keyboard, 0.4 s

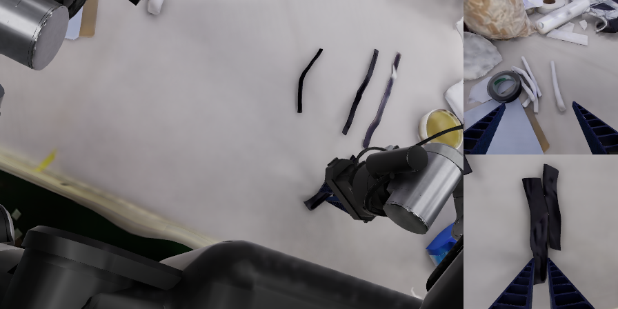R 475 833 31, 5 100 4, 64 0 -77, 20. L 43 633 370, 45 56 70, 84 1 -54, 103. Camera 848, 32 94 11, 95 -32 0

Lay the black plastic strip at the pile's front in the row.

R> r25 x20
